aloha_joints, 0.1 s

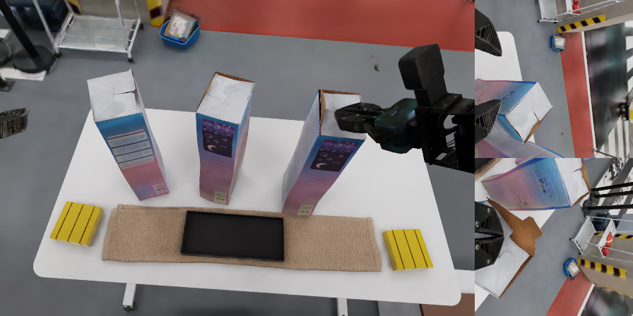R joints 47 -108 -70 -110 -101 51 1, 549 -231 440, 64 42 -64, 61 -79 10, 0. L joints -127 88 -86 -111 117 67 18, 495 351 502, 78 -27 -57, -32 -95 1, 59. Camera 156 2 937, 50 -5 -86, -1 -100 5
[-2.224, 1.535, -1.504, -1.933, 2.047, 1.167, 0.314, 0.62, 0.815, -1.892, -1.228, -1.923, -1.765, 0.889, 0.009, 0.00]

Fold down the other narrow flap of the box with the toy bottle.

[-2.224, 1.535, -1.504, -1.933, 2.047, 1.167, 0.314, 0.63, 0.840, -1.879, -1.212, -1.928, -1.733, 0.861, 0.025, 0.00]
